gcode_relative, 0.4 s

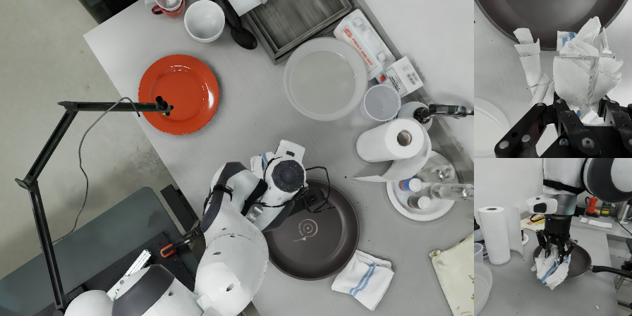R 508 92 181, 0 1 -100, -99 17 0, 36. Camera 411 138 1473, 3 4 -100, 83 -56 0

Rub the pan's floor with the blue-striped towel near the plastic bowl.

G91 G1 X9.5 Y-70.9 Z-3.7 A-0.1 B-0.1 C24.2 S0.1
